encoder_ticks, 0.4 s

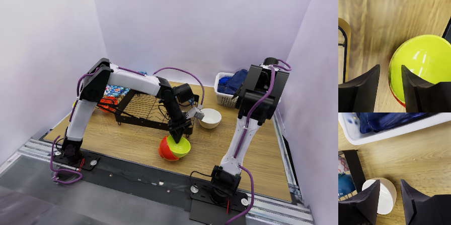R joints -16 106 87 -37 -26 13, 448 -342 138, 60 29 -75, -19 -85 -49, 34. L joints -56 122 95 -43 26 8, 191 -106 54, -19 -49 -85, -90 -26 35, 36. Camera -330 -207 652, 74 20 -65, 27 -96 0
1869,3258,3036,1633,1753,2198,34,1406,3433,3127,1553,2339,2140,36

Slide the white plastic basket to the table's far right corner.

1909,3226,3019,1589,1705,1945,36,1406,3433,3127,1553,2339,2140,36
